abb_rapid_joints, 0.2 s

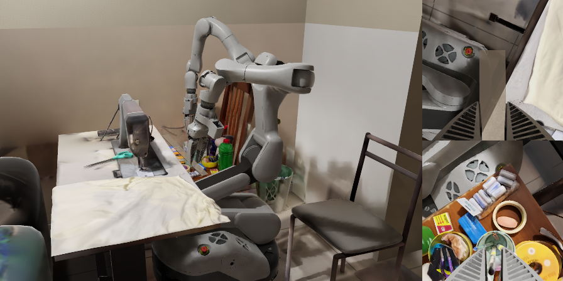R joints 67 -26 127 -124 70 27 16, 250 -451 231, 9 19 -98, 87 -50 -2, 18. L joints -53 76 129 -127 134 -65 53, 458 276 375, 18 -17 -97, 91 40 10, 32. Camera 875 1622 974, -32 -88 -34, -94 34 0
T_ROB_R: MoveAbsJ [67.4,-26.3,127.4,-123.8,69.8,27.3,16.4], vmax, fine, tool0;
T_ROB_R: g_MoveTo 18.5;
T_ROB_L: MoveAbsJ [-52.7,76.4,129.0,-126.7,134.3,-65.2,52.9], vmax, fine, tool0;
T_ROB_L: g_MoveTo 31.6;

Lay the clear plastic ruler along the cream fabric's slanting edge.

T_ROB_R: MoveAbsJ [66.2,-27.1,127.7,-123.2,68.1,27.9,14.8], vmax, fine, tool0;
T_ROB_R: g_MoveTo 18.0;
T_ROB_L: MoveAbsJ [-54.5,76.4,131.7,-125.5,140.4,-63.1,56.6], vmax, fine, tool0;
T_ROB_L: g_MoveTo 26.4;
